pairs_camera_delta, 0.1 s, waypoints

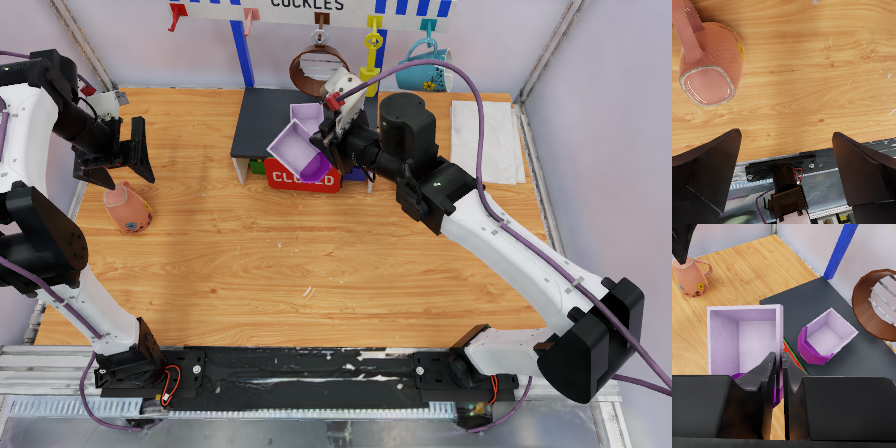R -33 -145 682, -78 -45 44, 59 -76 26, 6. L -401 -89 793, 20 29 94, 98 -14 -16, 84. Camera 855, 2 -46 -89

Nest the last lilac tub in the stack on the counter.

R: position x=+15 y=-27 z=+45 rotation rx=-17.0 ry=+7.3 rz=+15.6 grip=-6 | L: position x=-58 y=+0 z=+30 rotation rx=-7.6 ry=-6.8 rz=+13.2 grip=+1
